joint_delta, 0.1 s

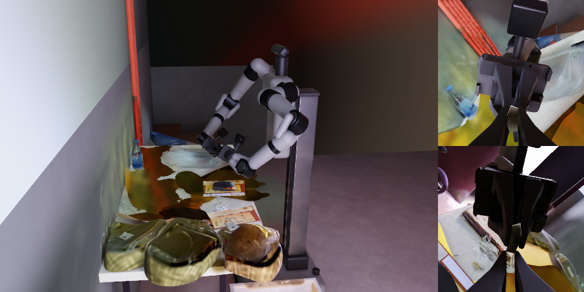R joints -34 21 -69 -71 -10 -61 -17, 312 142 179, -29 96 0, 67 20 71, 7. L joints 8 86 -29 -115 3 -64 -7, 295 155 196, 29 -96 0, -78 -23 -58, 8. Camera 480 1865 840, -9 -93 -34, -100 10 0

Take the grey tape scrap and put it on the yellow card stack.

R500500500500500500500515 L500500500503502499500495
